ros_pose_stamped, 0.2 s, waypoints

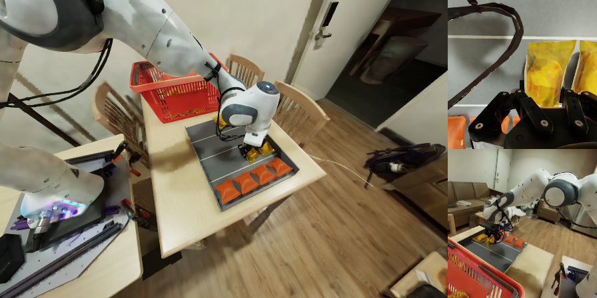R 677 -144 31, 0 3 -100, 100 -5 0, 52. Camera 385 -421 575, 29 53 -80, 88 -48 -1
pose: {position: {x: 0.6769, y: -0.1439, z: 0.0311}, orientation: {x: -0.725, y: -0.688, z: -0.010, w: 0.011}}
gripper: {position: 0.0518}

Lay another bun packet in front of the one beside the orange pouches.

pose: {position: {x: 0.6756, y: -0.1443, z: 0.0352}, orientation: {x: -0.726, y: -0.688, z: -0.009, w: 0.012}}
gripper: {position: 0.0737}
